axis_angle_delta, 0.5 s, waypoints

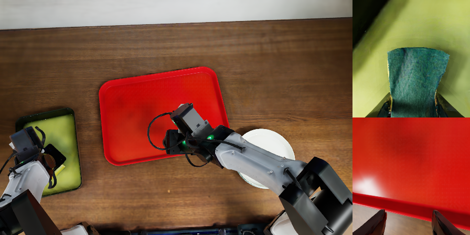R 271 23 80, 26 43 -86, 9 -90 -42, 42. L 240 404 30, 26 31 -92, 73 -68 -2, 36. Camera 27 26 909, 36 -2 -93, -5 -100 0

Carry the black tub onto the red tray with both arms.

right position: 4.2 11.1 1.0; rotation: 0.37 -0.78 -0.50 10.5; gripper: 4.7
left position: 0.8 0.2 -0.5; rotation: 0.24 -0.90 -0.36 1.6; gripper: 5.6
